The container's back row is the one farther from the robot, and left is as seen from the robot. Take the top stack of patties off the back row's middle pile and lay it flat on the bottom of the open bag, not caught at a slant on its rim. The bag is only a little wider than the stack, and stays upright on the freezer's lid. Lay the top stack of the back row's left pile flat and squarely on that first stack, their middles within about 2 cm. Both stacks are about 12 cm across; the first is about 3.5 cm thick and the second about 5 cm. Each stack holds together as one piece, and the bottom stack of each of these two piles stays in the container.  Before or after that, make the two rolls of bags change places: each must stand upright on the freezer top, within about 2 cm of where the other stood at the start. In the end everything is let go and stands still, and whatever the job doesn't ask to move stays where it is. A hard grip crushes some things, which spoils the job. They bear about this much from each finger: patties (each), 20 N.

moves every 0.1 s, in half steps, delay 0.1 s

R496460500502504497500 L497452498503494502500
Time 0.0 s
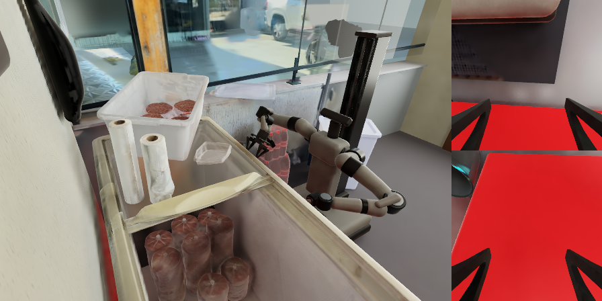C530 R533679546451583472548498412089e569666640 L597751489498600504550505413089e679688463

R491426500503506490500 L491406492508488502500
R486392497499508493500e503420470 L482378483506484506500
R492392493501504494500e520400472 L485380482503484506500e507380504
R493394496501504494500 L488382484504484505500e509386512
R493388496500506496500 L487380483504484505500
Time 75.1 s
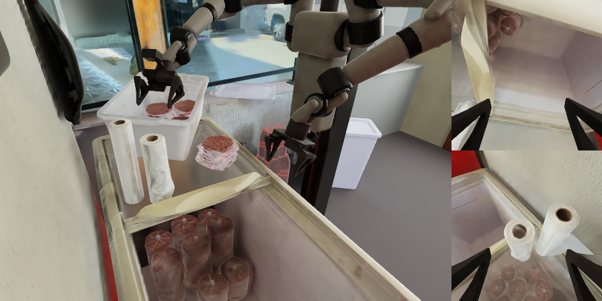C530 R445563422481558420402498522090e504500523 L536602399471594485565508425089e617498399

R475514496499502497500e491528491
R474518498
R470518501
R476512499500502500500
R485510495
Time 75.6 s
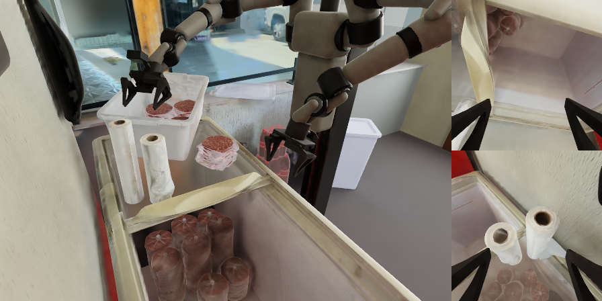C530 R437564421480557420403499524090e502504519 L536602399471594485565508425089e617498399

R491512495
R489510499
R489510499499500497500
R489512499
R492512498
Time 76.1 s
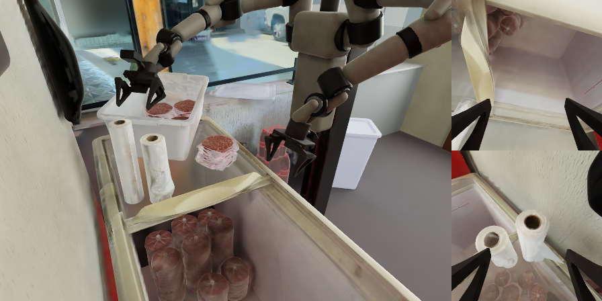C530 R432564421479556420403499525090e502505516 L536602399471594485565508425089e617498399

R497510496
R501510498
R505512498
R504512502
R502510501
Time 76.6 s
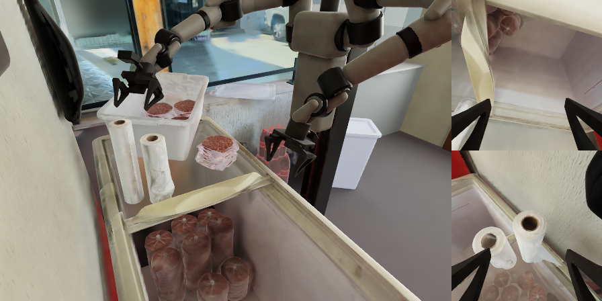C530 R431564420479556420403499525090e502506515 L536602399471594485565508425089e617498399

R502510501
R502508501
R502506501
R502504501
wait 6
L497502501e498504499
L491502504504498502500e496504498
L483500511509494505500e493506496
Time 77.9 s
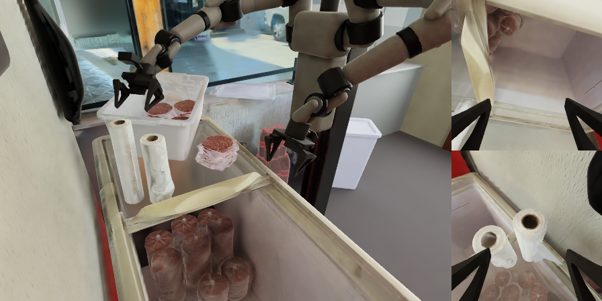C530 R431565420479556420403500525090e502507515 L536602400471594485566508425089e617498399

L469496516514490507500e489508495
L457492518519488512500e486512493
L451492522522486514500e482514491
L448492527527482514500e480516490
L438488529530480515500e477518488
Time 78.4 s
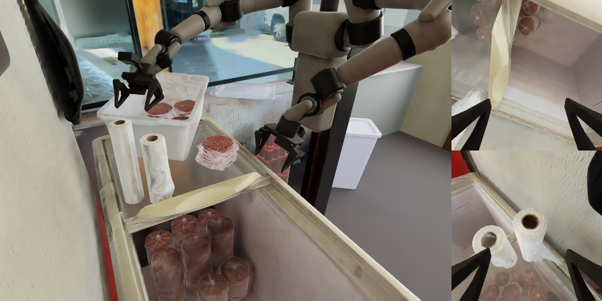C530 R431565420479556420403500525090e502507515 L527600405464593497572525435089e614500397

L431482530532478516500e474522489
L426478527536474518500e474522489
L422474525537470519500e472524488
L420472520537468519500e471526490
L417468518539468520500e470528489
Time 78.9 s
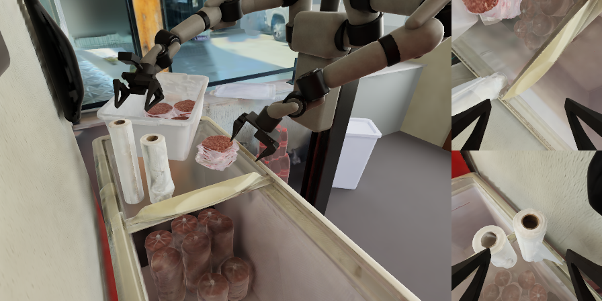C530 R431565420479556420403500525090e502507515 L508593411448584514577553465089e607504395

L415464513542464519500e469530491
L416464506545462518500e469532491
L420466502545462518500e468532493
L425468493544460516500e470534493
L429470489543460513500e469534495
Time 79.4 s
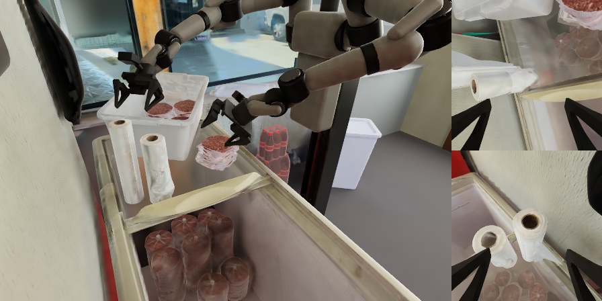C530 R431565420479556420403500525089e502507515 L487582413429566523570570516089e600511393

L433474486544460511500e471534496
L441482483544460507500e471536496
L448486483545460505500e471536499
L454492481543460504500e473534500
L462498483542462501500e475534501
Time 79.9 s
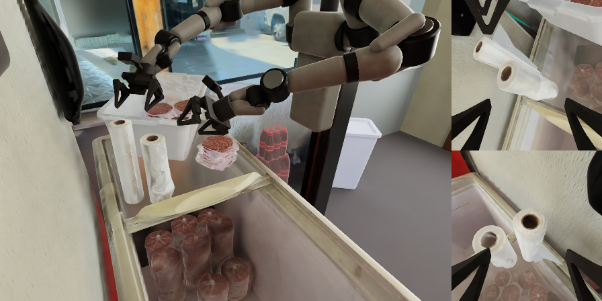C530 R431565420479556420403500525089e502507515 L471575408416552517549558565089e592518392

L467502485541466499500e477534502
L471506487540468496500e479534502
L477512488539470495500e479532502
L482514495535474493500e482528504
L487516495532476494500e484526505
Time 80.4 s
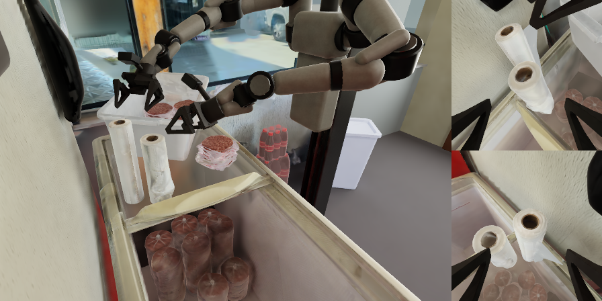C530 R431565420479556420403500525089e502507515 L463574405414550510527528592089e587525392

L487512498530480495500e485524503
L491516500526484493500e487522504
L494514499522486493500e489520503
L496512500516488495500e492518503
L497510501513492496500e495514502
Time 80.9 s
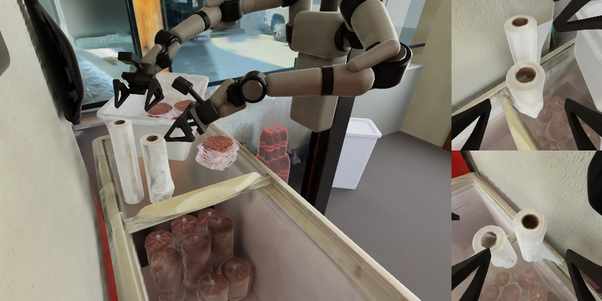C530 R431565420479556420403500525089e502507515 L460576405415552508513505599089e583530393

L500510500508496497500e497510501
L501506498e500506500
L500504496
L500504496
L499504497
L501504498
L501504498
L501504498
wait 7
R493516478
R485528459
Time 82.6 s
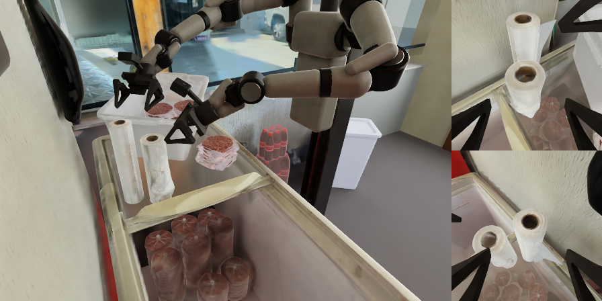C530 R430565420479556420403499525089e503507513 L460577405415553509510500599089e583531394

R495536448
R507538447
R508522466
R506520471
R500516473
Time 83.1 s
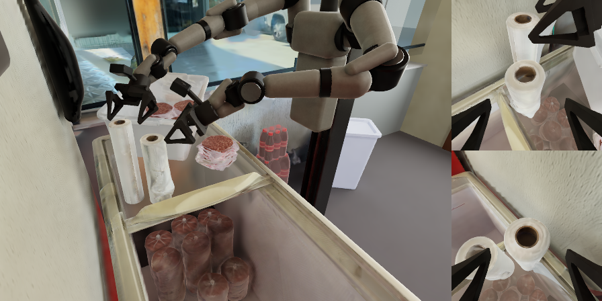C530 R427571412479557421403500525089e506513499 L460577405415553509510500599089e583531394

R503522472e512516459
R513518475
R510518480
R503518486
R499516488
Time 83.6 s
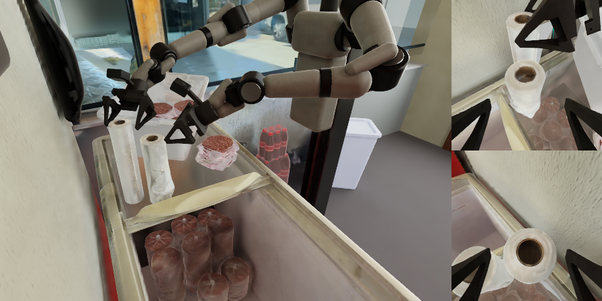C530 R427572407480556420403500524089e507515493 L460577405415553509510500599089e583531394

R492520498
R494522495
R500518487
R505514491500500500494
R512508490498498499494
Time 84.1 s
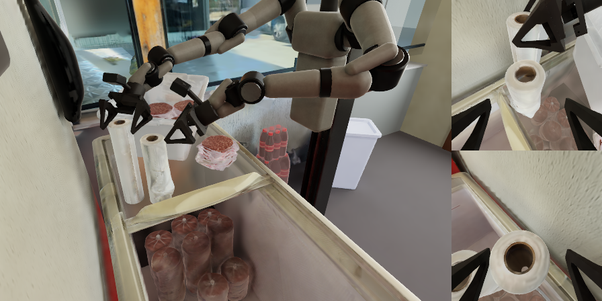C530 R425575406478556420403499526088e504522495 L460577405415553509510500599089e583531394

R505500496498500499488
R496498498499500502488
R496498498499500502488
R501500498499500502488
R501500498500500500488
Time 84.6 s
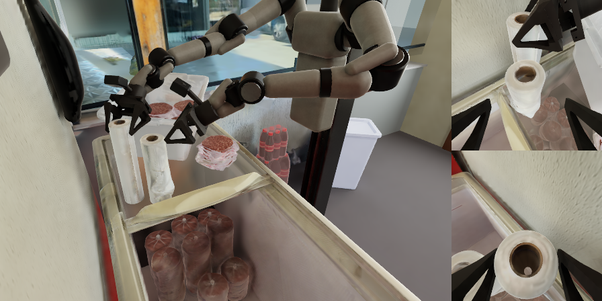C530 R426576405479556420403500525065e504522495 L460577405415553509510500599089e583531394

R498502499500500500488
R500504500500500500488
R503506499500500500494
R500504500500500500494
R501500498500500500494
